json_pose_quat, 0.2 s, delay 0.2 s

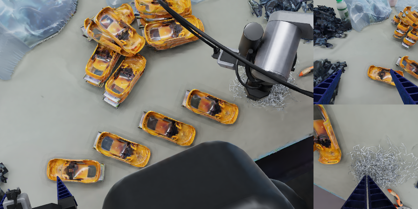R 262 -333 56, 0 -1 -100, 70 -72 0, 5. L 241 225 154, 80 -12 -59, -16 -99 -2, 103. Camera 127 -7 1180, 16 -7 -98, -41 -91 0
{"right": {"position": [0.262, -0.333, 0.056], "rotation": [0.002, 0.926, 0.376, -0.003], "gripper": 0.005}, "left": {"position": [0.241, 0.225, 0.154], "rotation": [0.028, 0.888, -0.075, 0.453], "gripper": 0.103}}

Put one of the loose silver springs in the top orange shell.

{"right": {"position": [0.254, -0.250, 0.069], "rotation": [-0.023, 0.982, 0.185, 0.008], "gripper": 0.000}}
